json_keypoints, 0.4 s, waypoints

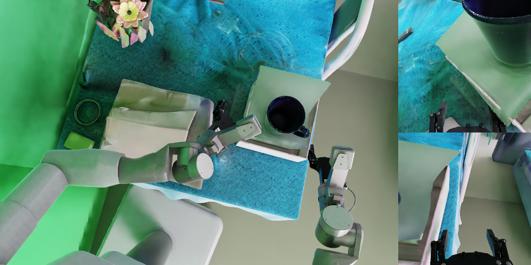R 551 -360 60, 78 13 -61, 25 -96 13, 68. L 540 -67 73, 77 -16 -62, -48 -78 -39, 69. Camera 304 -74 968, 16 8 -98, 41 -91 -1
{"right": {"points": [456.9, -374.8, 133.0, 539.9, -317.3, 54.5, 562.3, -401.9, 65.8]}, "left": {"points": [448.0, -48.4, 147.8, 518.8, -102.2, 55.9, 561.4, -32.8, 90.6]}}

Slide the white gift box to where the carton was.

{"right": {"points": [461.0, -399.8, 140.3, 542.0, -338.9, 61.8, 566.5, -425.1, 72.0]}, "left": {"points": [442.4, -24.4, 160.0, 512.3, -82.7, 69.7, 556.3, -11.1, 102.6]}}
